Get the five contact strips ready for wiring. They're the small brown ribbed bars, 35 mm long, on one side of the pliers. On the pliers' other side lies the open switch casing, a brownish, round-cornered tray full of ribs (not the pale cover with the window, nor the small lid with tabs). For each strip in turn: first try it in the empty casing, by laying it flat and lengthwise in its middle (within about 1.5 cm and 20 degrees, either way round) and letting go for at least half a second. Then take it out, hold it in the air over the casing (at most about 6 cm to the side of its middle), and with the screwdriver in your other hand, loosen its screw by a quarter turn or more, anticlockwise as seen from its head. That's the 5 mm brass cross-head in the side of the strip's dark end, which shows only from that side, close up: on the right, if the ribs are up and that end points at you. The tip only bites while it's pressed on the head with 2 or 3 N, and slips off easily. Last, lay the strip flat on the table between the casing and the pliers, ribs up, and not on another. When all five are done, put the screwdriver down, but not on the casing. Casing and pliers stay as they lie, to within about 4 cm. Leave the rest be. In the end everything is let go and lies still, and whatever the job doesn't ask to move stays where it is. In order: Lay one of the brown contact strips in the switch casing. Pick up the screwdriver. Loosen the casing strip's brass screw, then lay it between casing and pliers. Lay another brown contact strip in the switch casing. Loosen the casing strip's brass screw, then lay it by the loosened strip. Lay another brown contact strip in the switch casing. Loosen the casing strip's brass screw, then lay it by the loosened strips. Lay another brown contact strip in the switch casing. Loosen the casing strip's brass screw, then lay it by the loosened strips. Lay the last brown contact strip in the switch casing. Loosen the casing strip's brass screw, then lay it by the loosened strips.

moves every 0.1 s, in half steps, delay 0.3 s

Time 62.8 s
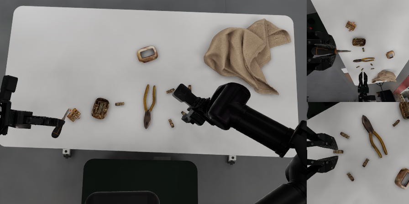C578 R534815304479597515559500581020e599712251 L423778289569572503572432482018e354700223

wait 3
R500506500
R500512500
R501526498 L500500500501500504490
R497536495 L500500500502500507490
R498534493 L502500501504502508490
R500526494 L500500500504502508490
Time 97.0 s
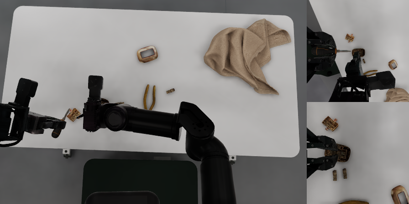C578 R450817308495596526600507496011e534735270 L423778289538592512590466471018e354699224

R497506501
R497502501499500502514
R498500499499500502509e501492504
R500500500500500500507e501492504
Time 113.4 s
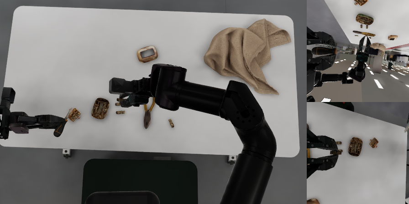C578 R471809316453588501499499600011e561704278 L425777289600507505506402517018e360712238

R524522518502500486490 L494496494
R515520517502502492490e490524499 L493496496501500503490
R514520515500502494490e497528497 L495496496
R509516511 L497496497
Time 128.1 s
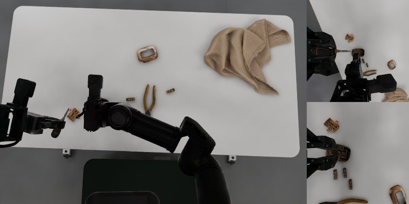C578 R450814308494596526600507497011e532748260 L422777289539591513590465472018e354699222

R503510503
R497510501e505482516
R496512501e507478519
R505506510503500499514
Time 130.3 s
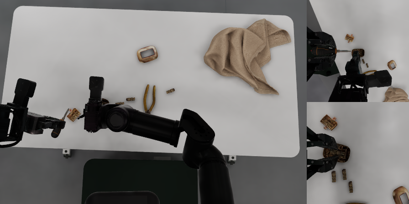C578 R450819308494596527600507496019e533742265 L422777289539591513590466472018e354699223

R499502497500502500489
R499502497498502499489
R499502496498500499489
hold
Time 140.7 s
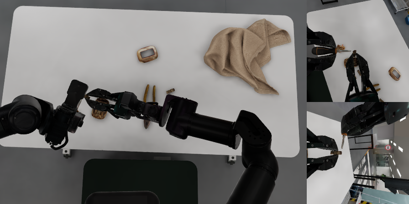C578 R442783313407524528529503596011e574732263 L433778298494595530591518462018e366693250

L503500505
L503500505
L503500505e503486503
L502500507e503484503
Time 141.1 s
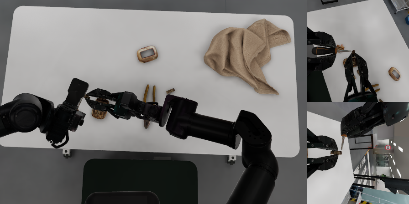C578 R442783313407524528529503596011e574732263 L433778299494595530591518462018e366692251

L500498508
L500498506
L501498509
L501498509
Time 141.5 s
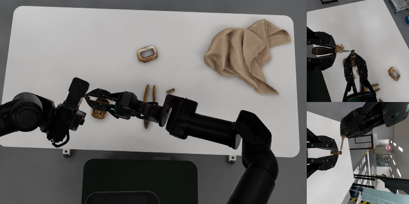C578 R442783313407524528529503596011e574732263 L434779300494595529591518462018e367691252

L501498509
R499500496 L501498509
R497500495 L501498509
R497500495 L501498509
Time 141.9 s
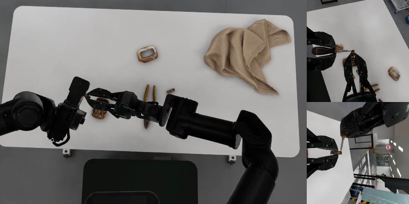C578 R442783314407524528530503595011e574732263 L434779300494595529591518462018e368691253

R497500495 L500498508
R495498494 L500498508
R495498494 L500498508
R497498495 L500498508
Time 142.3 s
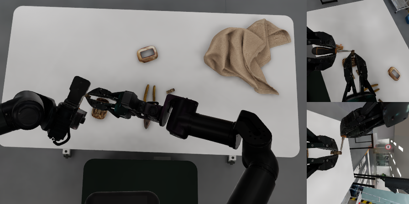C578 R442784314407524529530503595011e574732262 L434779301494595529591517462018e368690253

R497498495 L500498506
R495498494 L500498506
R495498494 L500498506
R497498495 L500498506
R497498495 L500498506
R497498495 L500498506
R497498495 L500498506
R497498495 L500498506
R497498495 L500498506
R497498495 L500498506501500496490
R497498495 L500498506500498494490
R495498494 L500498506498496487490
R495498496 L500498506495496482490
R495496496 L500496506491494474490
R495496496 L500496508489492469490
R495496496 L500496508487492467490
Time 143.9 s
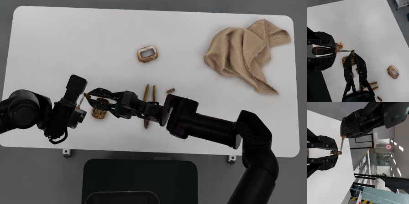C578 R442784314407524529530503595011e574732262 L434779301500596527592511462018e366691251

R495496496 L500496508490492465490
R495496494 L500496508490490465490
R495494494 L498496506488490465490
R495496494 L498496508487492467490
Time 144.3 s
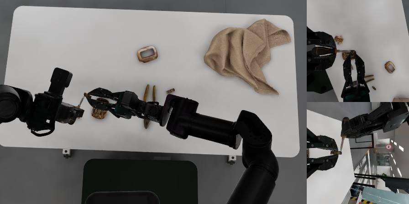C578 R442784314407524529530503595011e574732262 L435780301520596518593487465018e362693244

R495496494 L498496508487492467490
R495496496 L500496508488490465490
R495496496 L500496508488490465490
R495496494 L498496508487490467490
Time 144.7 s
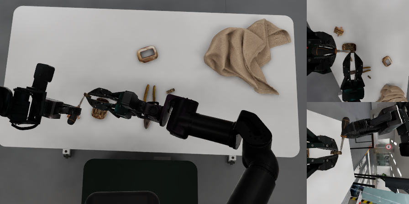C578 R442784314407524529530503595011e574732262 L435780300540591512589464471018e359695239

R495496494 L498496508487490467490
R495496494 L498498508487490467490
R495496494 L498498508487492467490
R495498496 L497500510487492467490
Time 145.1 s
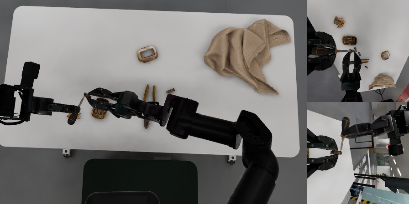C578 R442784314407524529530503595011e574732262 L435779300563577505577438482018e358698237

R495498496 L497500510487490467490
R495498496 L497500510487490467490
R495500496 L497502510487492467490
R497500495 L497502510487492467490e513534519
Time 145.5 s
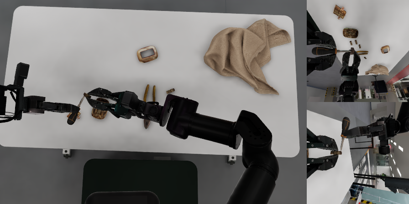C578 R442784314407524529530503595011e574732262 L435779300581559501559420492018e359701238

R497500495 L497502510487490467490e514536517
R497500495 L497502510487490467490
R497500495 L497502510489490469490
R497500495 L497504510489490469490
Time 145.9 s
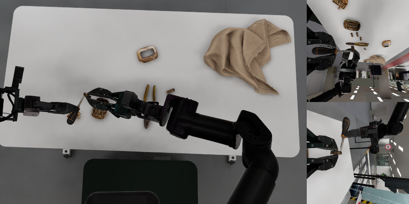C578 R442784314407524529530503595011e574732262 L435779300593537501537407504018e361706242

R497500495 L497504510487492467490
R497500495 L497504510489492469490
R497500495 L497504510490492472490
R495500494 L495504509492492479490
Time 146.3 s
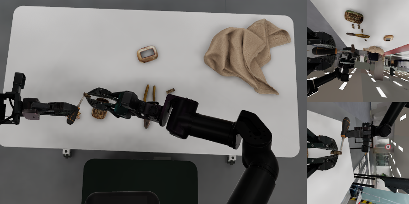C578 R442783314407524529530503595011e574732262 L435778300599514503513402514018e365713247

R495500494 L498504508494494486490
R495498494 L496502507499496491490
R495498494 L498500508
R494498492 L498500506
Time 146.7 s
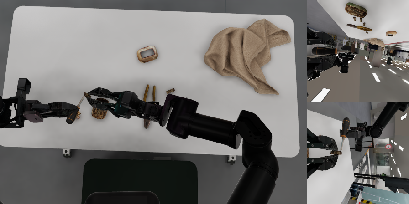C578 R442784315407524529530503595011e574732262 L435778301600495506494403522018e371719251

R494496492 L498500506
R494496492 L498498506
R494496492 L498498506
R494496494 L498498506
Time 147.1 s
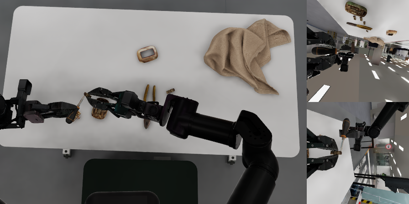C578 R443784315407524529530503595011e574732262 L435779301599493507491403523018e372721251

R494496494 L498498506
R494496492 L498498506
R494496492 L498498506
R494496494 L498498506
R494496494 L498498506
R494496492 L498498506
R494496492 L498498506
R494496492 L498498506
R494496494 L496496499
R494496494 L494496492
R497498495 L488492477
R503500499 L485490468
R519514506500498487490 L484492470499500502490
R538532514500496475490 L486492477
R554534521500496466490 L488492486501500504490
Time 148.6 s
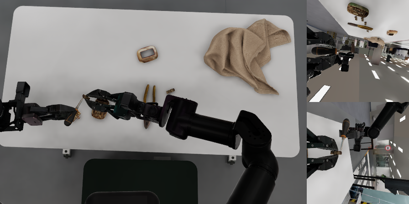C578 R441783313407523527529503596011e574732262 L434778299599493508491403522018e370720249

R561540519499494462490 L488494490502500507490
R563538520499492462490 L490492493503500505490
R562538522499494462490 L490492493503500505490
R560538521499494462490 L488494492503500505490
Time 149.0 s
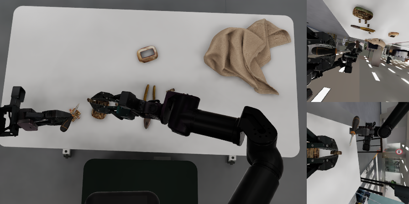C578 R446789310410540520522501598011e576726265 L431778293600496507495402522018e365717244

R557536518499492462490 L488494492503500505490
R555534517499492462490 L490494493503502505490
R557536520500492460490 L490494493503502505490
R557536520500492460490e471476520 L490492493503500505490
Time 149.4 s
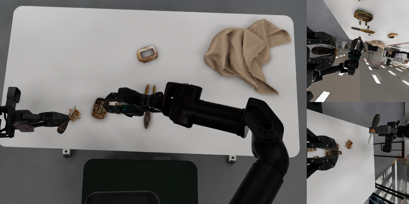C578 R457797310423562512513498599011e576716269 L429777292600501507499402520018e363715241

R553534519499494462490e467480519 L488494492503500505490
R550532520501494465490 L488494492503500505490
R550534520501492463490 L490494493503500505490
R550536520501494465490 L490494493503500505490
